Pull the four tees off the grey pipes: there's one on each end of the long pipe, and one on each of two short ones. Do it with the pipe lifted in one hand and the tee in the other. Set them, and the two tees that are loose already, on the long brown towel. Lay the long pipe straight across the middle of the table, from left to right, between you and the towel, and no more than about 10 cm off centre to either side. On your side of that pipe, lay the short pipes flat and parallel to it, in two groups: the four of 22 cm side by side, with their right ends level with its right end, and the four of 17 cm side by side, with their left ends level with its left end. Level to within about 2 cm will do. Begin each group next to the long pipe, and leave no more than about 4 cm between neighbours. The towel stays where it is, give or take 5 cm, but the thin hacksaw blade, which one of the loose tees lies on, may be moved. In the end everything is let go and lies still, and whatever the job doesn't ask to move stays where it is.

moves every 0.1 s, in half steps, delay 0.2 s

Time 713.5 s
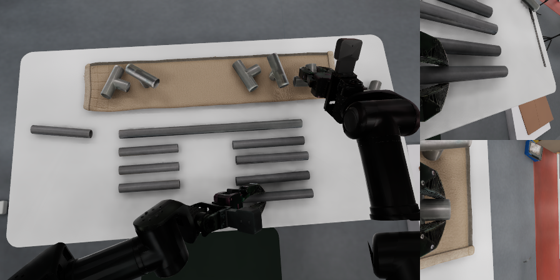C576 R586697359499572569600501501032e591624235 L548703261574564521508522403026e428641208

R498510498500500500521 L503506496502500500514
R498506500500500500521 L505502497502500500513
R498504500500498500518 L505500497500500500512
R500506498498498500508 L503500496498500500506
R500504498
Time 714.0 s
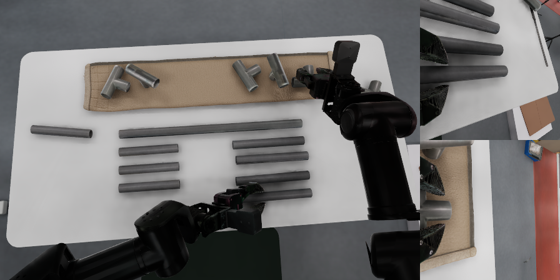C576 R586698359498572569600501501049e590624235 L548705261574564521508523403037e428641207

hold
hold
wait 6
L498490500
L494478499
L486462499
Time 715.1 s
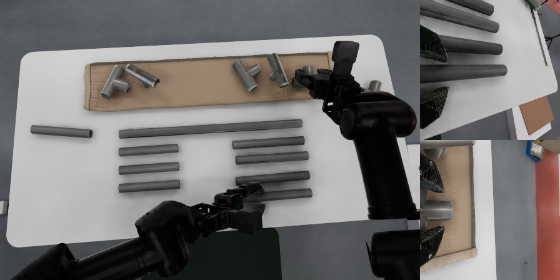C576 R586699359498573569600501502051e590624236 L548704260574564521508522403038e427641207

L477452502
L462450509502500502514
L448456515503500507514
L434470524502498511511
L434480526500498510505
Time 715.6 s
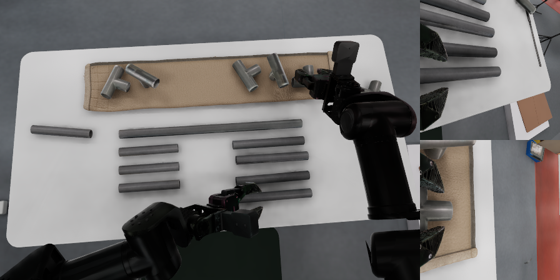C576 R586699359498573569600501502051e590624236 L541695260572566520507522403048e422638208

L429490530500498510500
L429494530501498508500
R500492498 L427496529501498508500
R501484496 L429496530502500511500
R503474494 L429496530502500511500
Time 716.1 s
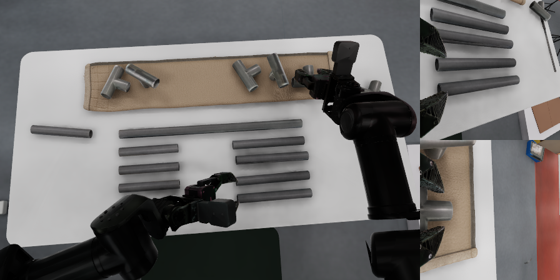C576 R586699359498573569600501502051e591624235 L526692265567571520507521402052e413631208

R505472493 L429494530500498510500e473478491
R508468491 L427496529500498510500e474478489
R510464488500498498500 L429498530501498508500
R521466486495488493500e539482497 L428500527500498510500
R527470485492482490500e542468506 L427496531502498511500
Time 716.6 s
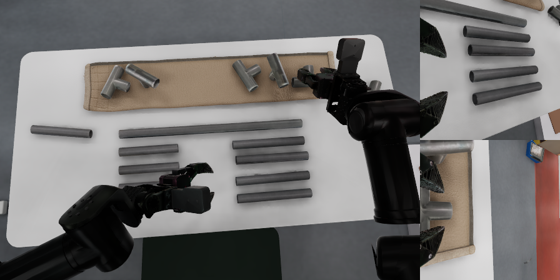C576 R586692356498573568600500503051e595624234 L508692271561577519505521402052e405624207

R539476487490480486500 L429494530502498511500
R537482487492480486500 L427498531500498510500
R541490485493480484500 L427496529500500510500
R544494484491480484500 L425496531502498511500
R541496485491480484500 L427496531502498511500
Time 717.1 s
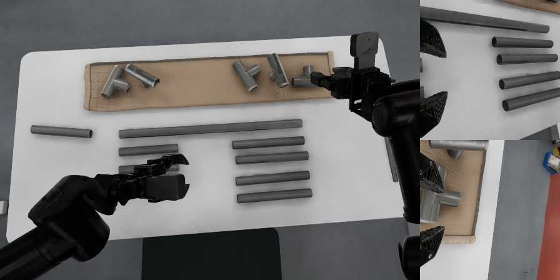C576 R595688352494579561597491521051e603618234 L490692277554582519504520402052e400618205

R545498486493480484500 L427498529500498510500
R545500486493480484500 L427496531500498510500
R545502486493480482500 L425496529502498511500
R543500488495482483500 L427496529502500511500
R543502486495482483500 L425496529500500510500
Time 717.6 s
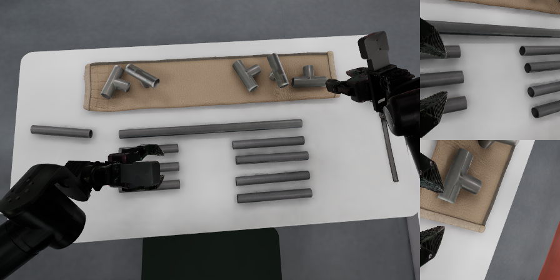C576 R604688348494584554590481539051e609612234 L473691283546586519503520402052e396612204

R543500486495480483500 L425496529500498510500
R541500485497480483500 L425498529500498512500e495494495
R541500485497482483500 L428498527500498510500e497496495
R539502485497482485500 L432496528501498508500
R537500487499480486500 L428498525500498510500
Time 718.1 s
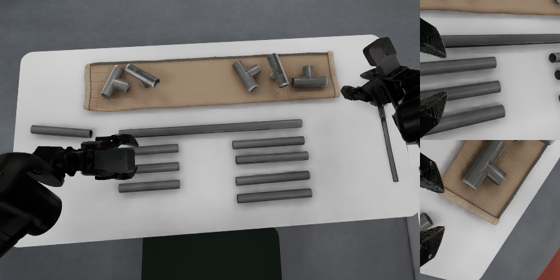C576 R614688344498587550580471553051e614608233 L457691289539590519501520402052e394609204

R541500485499482484500 L426496527502498511500
R542502483499482484500 L426496527502500511500
R537502485501482484500 L426498525500500512500
R539502485501482484500 L426498527500498510500
R538506483501482484500 L428496527500498510500
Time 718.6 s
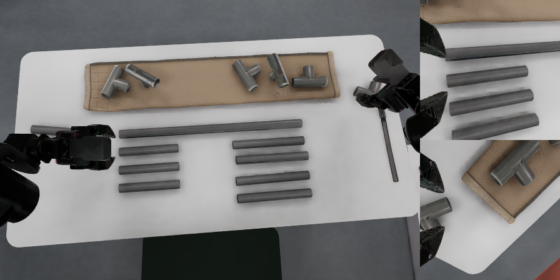C576 R626688341503587549564460566051e620606229 L439691295531593519500520402052e393607204

R538506481501484484500 L428498525500498510500
R538506481501484484500 L432496526500500510500
R535506484503484486500 L432498524500500510500
R534506484504486489500 L438496525501498508500
R523504488501490492500 L458498517
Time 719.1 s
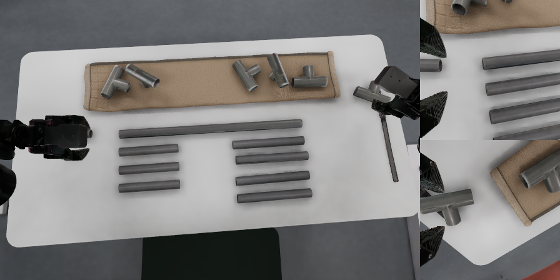C576 R635688337507586551549452573051e626605224 L423690301523596518499519402052e394606206

R518504489501492492500 L467498514501500504500
R516502493503492493500 L469498513501502506500
R518504491501494494500 L470498511
R512504492501494496500 L476498510501500504500
R505502495 L485498505
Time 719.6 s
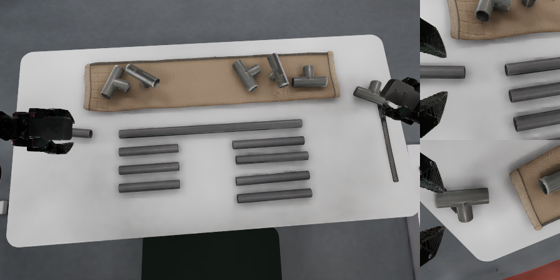C576 R641689335510584554538447576051e629604220 L412690304518597519498519402052e395605209

R509502496501498496500 L491498504
R505502497503496496500 L487498506e506508503
R507502495502496498500 L482500507500500502500e505508505
R509502494500496498500 L486500508
R509502496501496496500 L487500506499500504500
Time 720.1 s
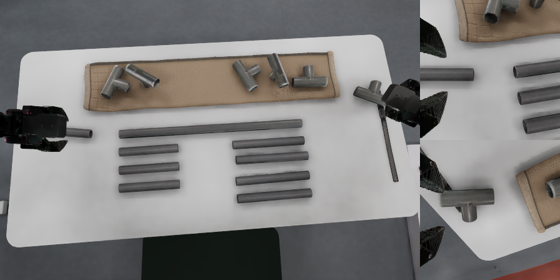C576 R643689334510583555535445576051e630604218 L409690306517597519498519402052e395606210

R509502496 L489498504
R505502497 L495498503
hold
hold
hold
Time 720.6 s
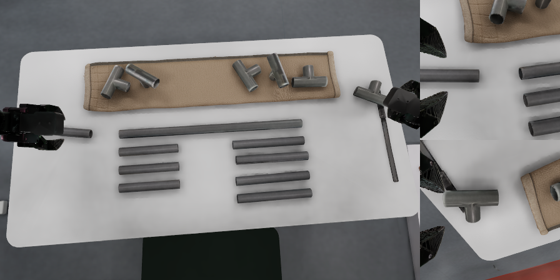C576 R645689334511582556533444576051e631604218 L407690306515597518498519402052e396606211

hold
R502518502 L502518502
R501534508500500498500 L504536503
R501546508499502496500 L506550503
R499548508 L504556501
R501544508 L504552501
R503538507 L504546501
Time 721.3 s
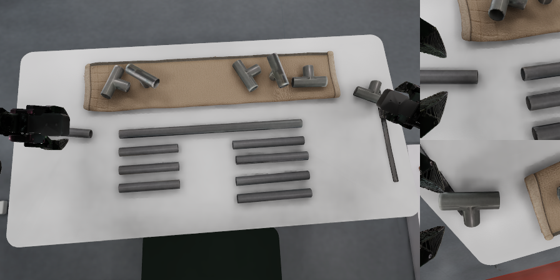C576 R645697336512582556532443576051e627607221 L407698308515597519497519402052e399609213

R503530505 L502536500
R501526504 L502530498
R502514502498502498460 L500516498500500500460
R502506500498502498460 L500508498500500500460
R498502500500500500460 L500502500500500500460
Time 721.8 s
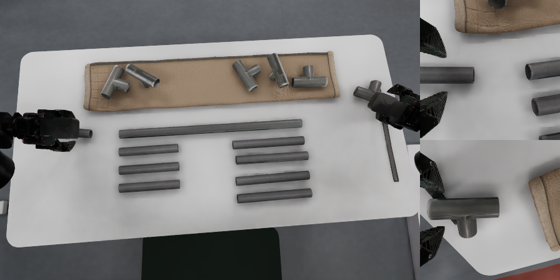C576 R645703337513582556532444576048e622611224 L408705308515597519497519402049e402612215

R496504497500498502469 L500502500500500500473
R496504497500500502469 L500502500500500500475
R498504498498500500469 L500502500500500500475
R498504498 L500502500500500500475
R498484500 L500484498
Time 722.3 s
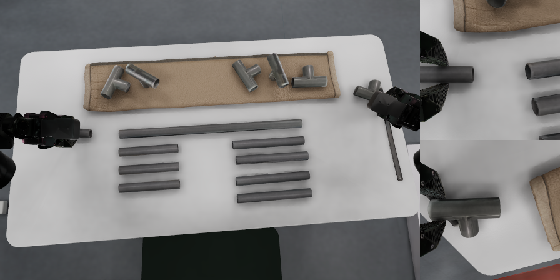C576 R645703337514582556532443576032e622610224 L408706308515597519497519402026e402612215

R498464498 L500464498
R498442502 L498442502
R497432507 L495432505
R494452509 L497454507
R496478509 L497480506
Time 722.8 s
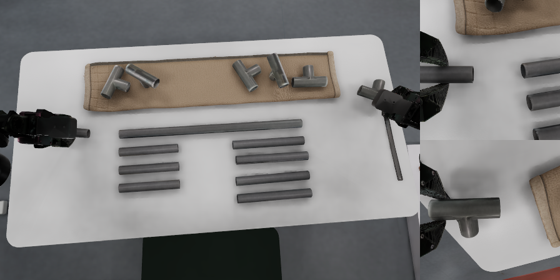C576 R646695336514583554531445577032e625608223 L408697307515597518497518402026e400610214

R497494504 L498496502
R497494504 L498496500
R497494504 L498496500
R499496504 L498496500
R499496504 L498498502
R502496502
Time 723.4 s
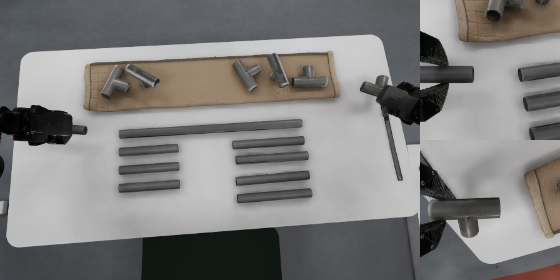C576 R645693336514583555531444577032e627606222 L408695308515597518497519402026e399608213

hold
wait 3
R484486501502500502490 L512500492
R467472504 L524500482498498500490
R448462507504496503490 L531502473
R439456509504494503490 L532502471496498501490
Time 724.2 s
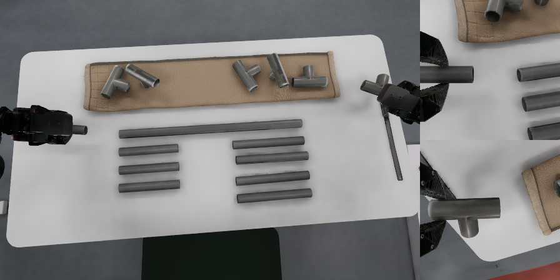C576 R643690337513582555532444576032e628605221 L410694307515597518498519402026e398608212

R435460508504494503490 L534504470
R431464510503494505490 L538504468496498499490
R428474507503496505490 L539504465
R429478507504496503490 L539502467496498501490
R421488510504494503490 L539502467
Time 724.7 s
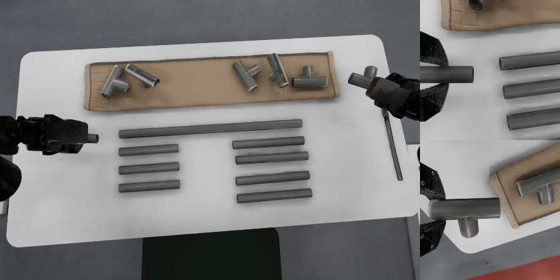C576 R628681338509581558531443576032e629603220 L419695300515598516500516401026e396608208

R421492510504494503490 L541502467496500499490
R421496508504496503490 L539504467
R423498508504496503490 L539504467496498501490
R419500509503494505490 L539506465
R423500508503496505490 L541504465496498501490
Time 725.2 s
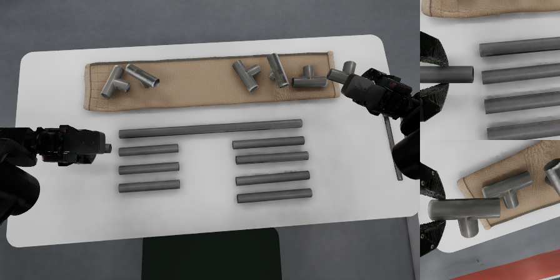C576 R609679340505580560530441575032e626605223 L429694293514598514502513401026e395608205

R424502506502496502490e473526513 L539504465
R422502506502496502490e471528515 L541504467496500499490
R418506503503496505490 L543506467496500499490
R424502506503496505490 L543504467496498501490
R424502506501494504490 L545504466
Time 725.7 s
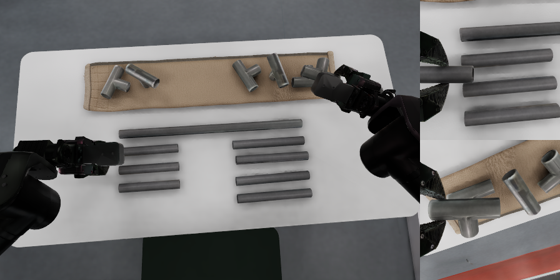C576 R593679342501579562530441575032e620609227 L438694286514598511504511401026e395609205

R424500506504496503490 L545504466496500499490
R425500508504496503490 L543504465e511522498
R422502506502494502490 L543504465496498499490e513524498
R426502507504496503490 L545504466
R428500507 L543502467496498499490
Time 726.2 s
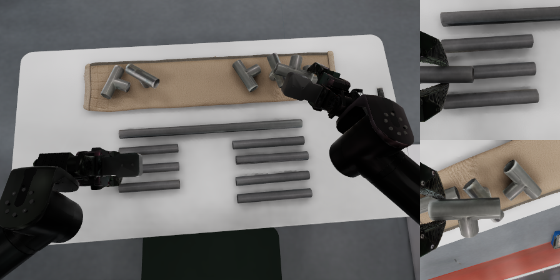C576 R574679344496577564529440575032e613613231 L448694278513599509506508401026e396613205

R426504505502496502490 L543504465
R428502507504494503490 L545504466496500499490
R429502507 L545502466496500499490
R428502507502496502490 L543502467496498499490
R424500506504496503490 L542500469
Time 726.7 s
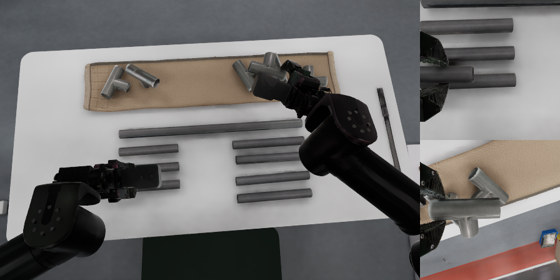C576 R554679346492575566528439574032e602616236 L459694269513599506508505400026e400617207

R429500507504496503490 L544500470496500499490
R426504505 L545502468496500499490
R429502507502496502490 L542504469496498501490
R427504509504496503490e446514506 L541508467
R429510509504496501490e444514504 L542510469498500500490
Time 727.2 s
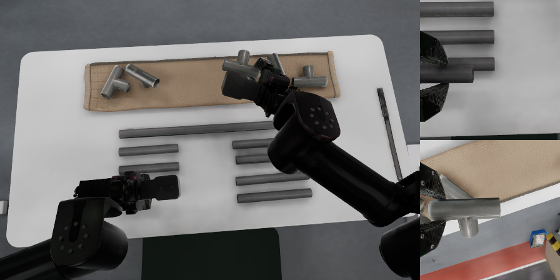C576 R537679348488574566527438574032e591618240 L468695263513599504510502401026e404620210

R433532502502496502490 L536518472496500499490
R447546502502496502490 L531526477
R474538497 L516518489e518524491
R491540496 L508520489e513524486
R494542501 L506524491
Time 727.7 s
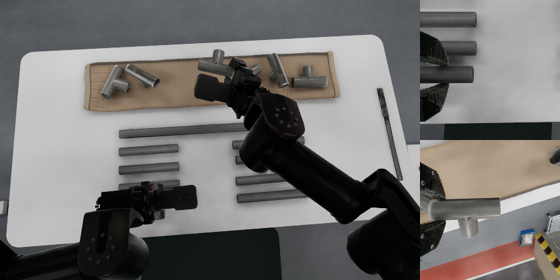C576 R521684350484572568526437573032e579621241 L476698257513599502511501401026e409625212

R494546497500500500490 L505522493498498500490
R496538497 L503518496
R499534496 L503516496
R500528498 L501516496
R500522498 L503512496
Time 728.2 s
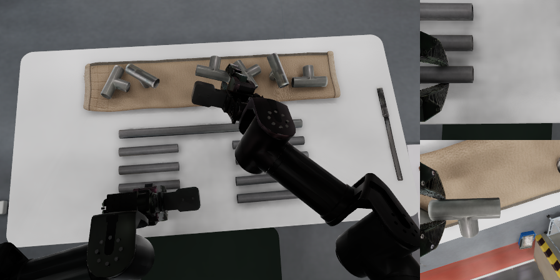C576 R520692350484571568526436572032e575623239 L477702256513599501511500401026e411628210

R500514498e501496504 L500510498e506514487
R498514498e501494504 L502510498e507516485
R502512502 L501514494
R502516500 L501512496
R498514498 L500510498
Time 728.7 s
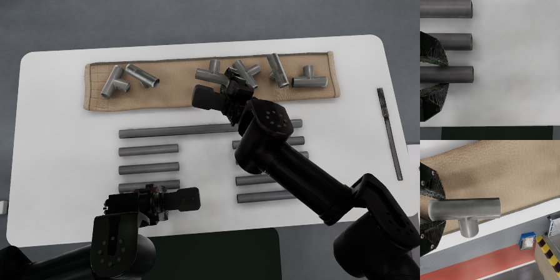C576 R520697350484571568527437573032e574623239 L477704256513599501511500401026e412631208

R499512496500498500521 L502506498500500500514
R499508496500498500521 L502504498500500500513
R500504498500500500519 L500504498500500500512
R498504498500500500509 L501504496500500500505
R498504498 L501502496
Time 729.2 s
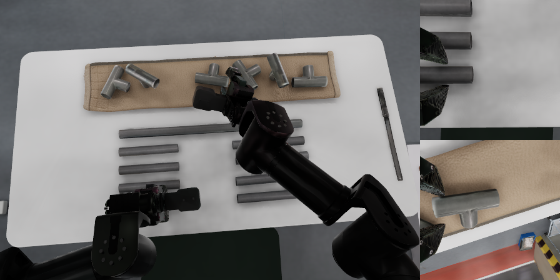C576 R520698350483571568526436573046e573623239 L477706256513599501511500401035e413631207

R500504498
hold
hold
hold
hold
